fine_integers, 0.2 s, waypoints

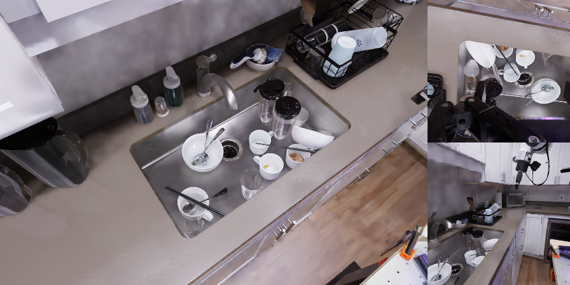R 386 -184 371, 22 7 -97, -19 98 3, 88. Camera 288 442 841, 44 -30 -85, -56 -83 0
38621,-18373,37051,-2746,29045,718,8760

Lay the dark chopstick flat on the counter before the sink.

39764,-17742,34956,-3352,29090,388,7768
